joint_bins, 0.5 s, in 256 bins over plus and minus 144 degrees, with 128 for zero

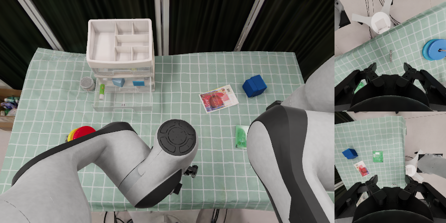R joints -1 -41 -1 -154 -1 112 45, 322 -262 301, -3 0 -100, -100 2 3, 85. L joints -19 -9 -28 -156 -7 148 113, 276 -40 130, 1 0 -100, 33 94 0, 85. Camera 163 -30 834, 38 3 -92, 8 -100 0

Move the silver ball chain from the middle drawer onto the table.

done
